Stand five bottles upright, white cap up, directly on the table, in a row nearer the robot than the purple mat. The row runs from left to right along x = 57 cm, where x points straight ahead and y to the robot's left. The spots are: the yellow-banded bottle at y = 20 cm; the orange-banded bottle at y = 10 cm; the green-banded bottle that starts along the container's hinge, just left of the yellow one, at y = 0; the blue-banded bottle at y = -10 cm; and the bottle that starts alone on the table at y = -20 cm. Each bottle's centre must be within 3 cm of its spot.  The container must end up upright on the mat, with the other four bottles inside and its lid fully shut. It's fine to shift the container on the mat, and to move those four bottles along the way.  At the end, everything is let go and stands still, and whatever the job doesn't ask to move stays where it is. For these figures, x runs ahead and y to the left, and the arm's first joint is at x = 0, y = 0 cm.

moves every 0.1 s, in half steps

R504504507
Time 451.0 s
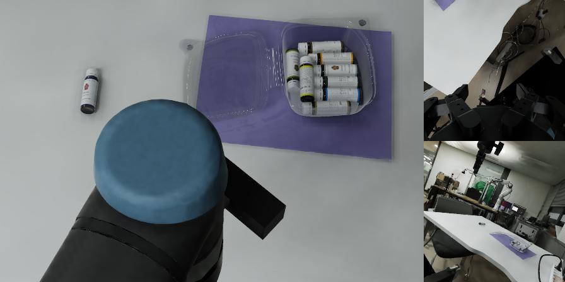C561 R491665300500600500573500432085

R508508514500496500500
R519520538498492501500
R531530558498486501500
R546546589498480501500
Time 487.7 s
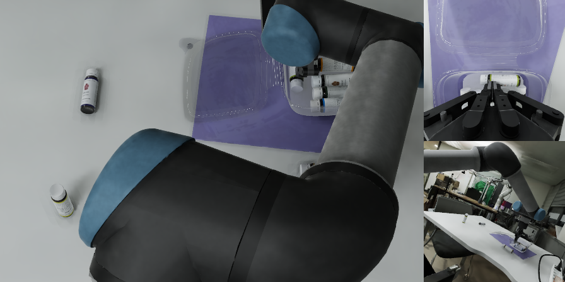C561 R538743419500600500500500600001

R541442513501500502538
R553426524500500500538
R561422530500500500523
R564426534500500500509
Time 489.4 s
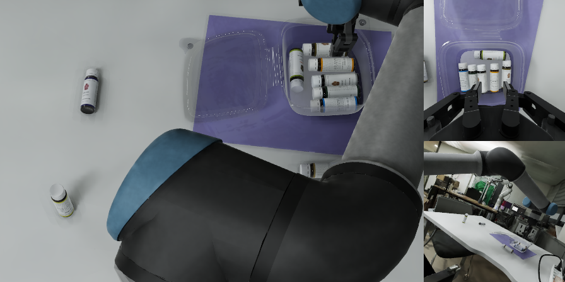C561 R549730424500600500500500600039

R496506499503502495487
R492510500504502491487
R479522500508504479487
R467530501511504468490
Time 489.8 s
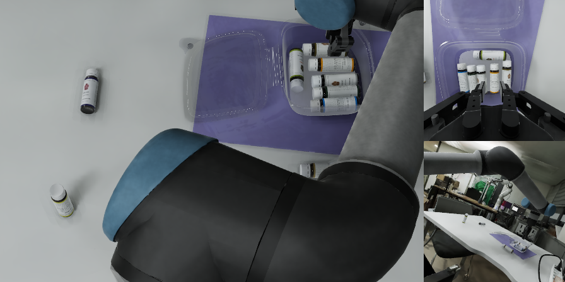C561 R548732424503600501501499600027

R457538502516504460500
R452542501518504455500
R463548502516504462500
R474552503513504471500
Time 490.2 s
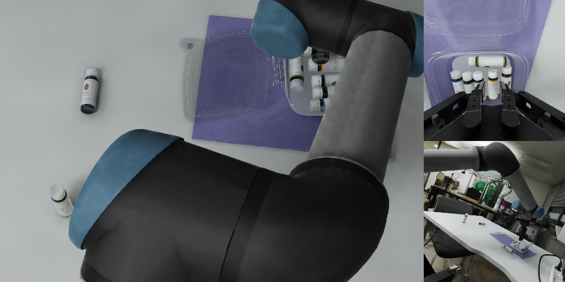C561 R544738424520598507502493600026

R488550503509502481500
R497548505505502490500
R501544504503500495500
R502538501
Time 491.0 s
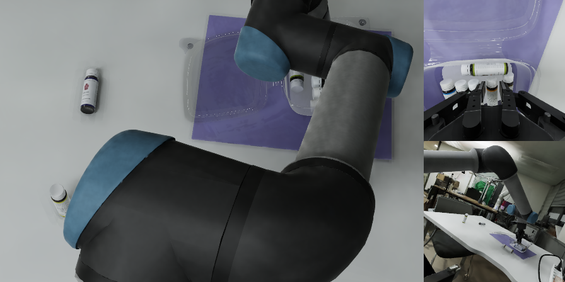C561 R544745425526596510502489599026

R499506498
R499504498
hold
hold
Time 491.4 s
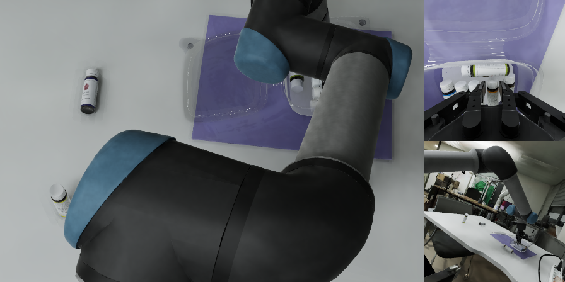C561 R544746425526596510502490599026

hold
hold
hold
hold
R500498500500500500474
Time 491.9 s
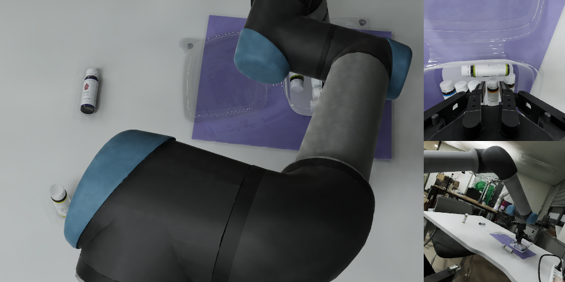C561 R544746425526596510502490599026

R500498500500500500474
R500498500500500500474
hold
R500492500500500500479
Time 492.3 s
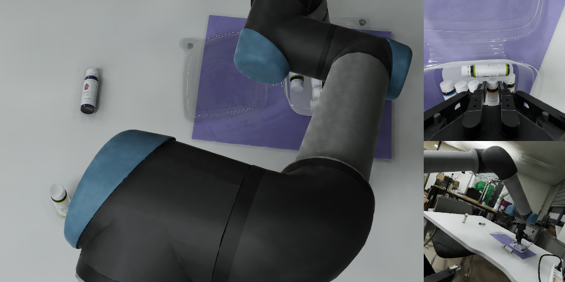C561 R544746425526596509502490599020

R500484500500500500480
R500462500500500500480
R501440502
R501416502
R501400504
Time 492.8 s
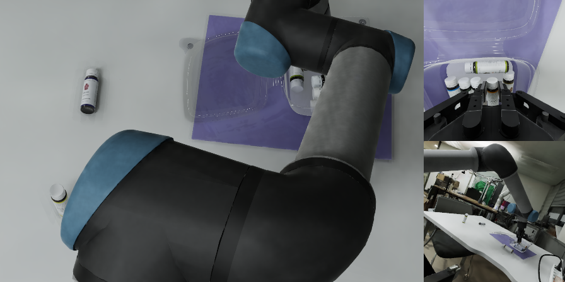C561 R543741424526596509502491600020

R502400506
R502404506
R502422506
R502438506
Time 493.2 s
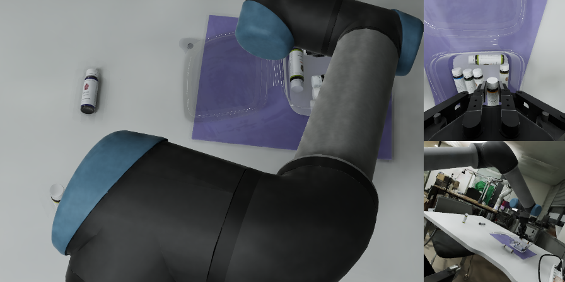C561 R543732424525596508502491600020

R501456504
R501468504
R501476504
R502482506
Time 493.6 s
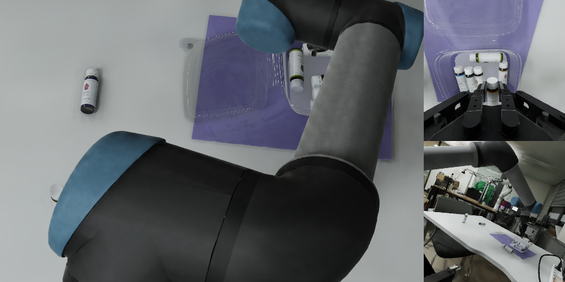C561 R543729424525596508502491600020

R502484506
R502486506
R501490504
R501494502
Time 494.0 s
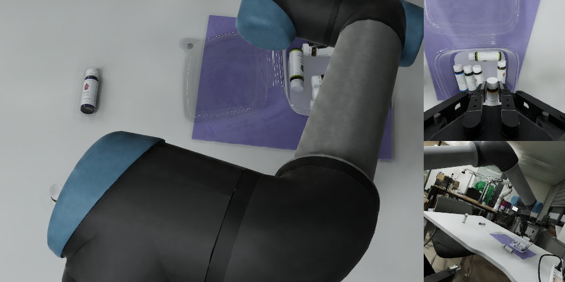C561 R544727425526596509502490599020

hold
hold
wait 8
R494500493499500502490
R486498489498500507490
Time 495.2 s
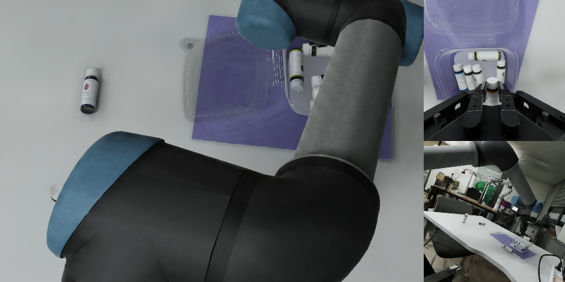C561 R544727425526596510502490599020

R469488473499498517490
R453478460498498528490
R430464437496496543490
R410452420495496556490
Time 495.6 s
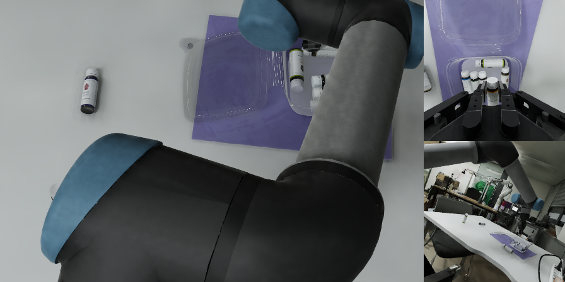C561 R538725421516598509502491600020

R394444406494494566490
R382436395494494573490
R375436391495494576490
R369436386496494578490
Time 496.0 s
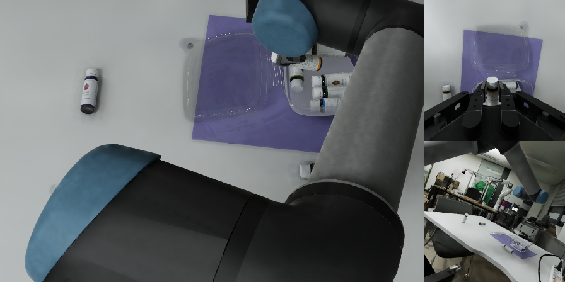C561 R524718409487599506501494600020

R367444385494494579490
R366450383494492581490
R366462383494492581490
R366470381495492583490
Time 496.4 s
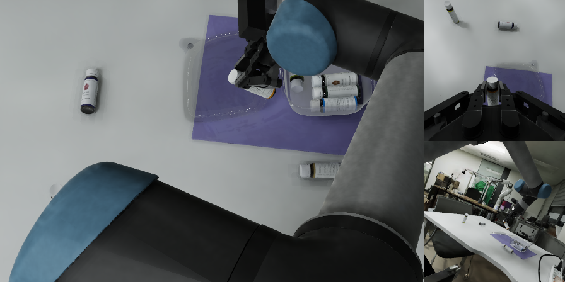C561 R510713397459591503500496600020

R366482383495494583490
R366490383495494583490
R368500382495494583490
R369508384494494581490
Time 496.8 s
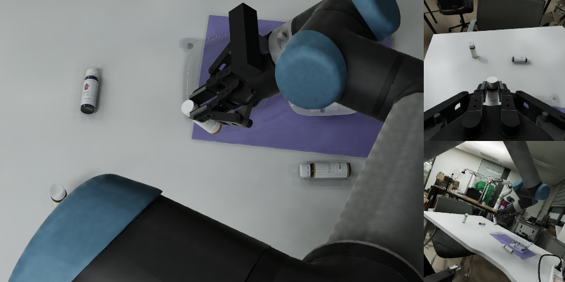C561 R494712382431572499497499600020

R373514387494494579490
R377516390493496577490
R391526403495496568490
R405536415495498562490
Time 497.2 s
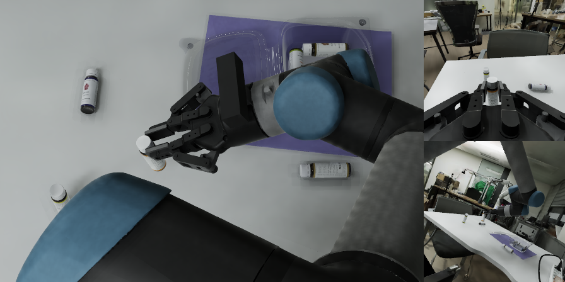C561 R477714367410543494494499600020

R429556435495498547490
R449574454495500535490
R469590472498500521490
R480600483498500513490
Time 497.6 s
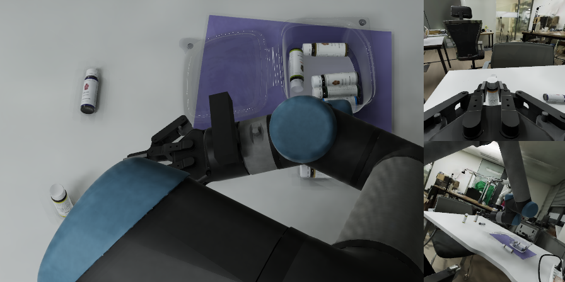C561 R470722361404528493493500600020

R489592491498500507490
R494582495
R497564497
R498550499
